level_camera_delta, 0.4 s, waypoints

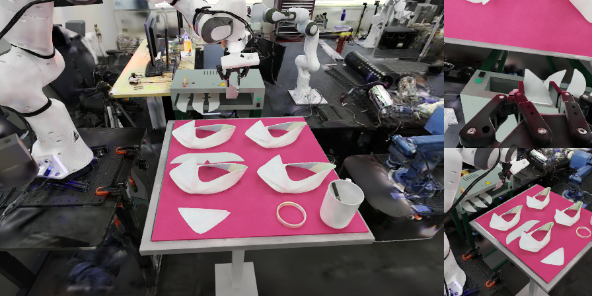R 46 437 985, 3 97 26, -99 7 -15, 42. Camera 632, 0 63 78, 100 0 0

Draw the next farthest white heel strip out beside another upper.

R488396492500499503460
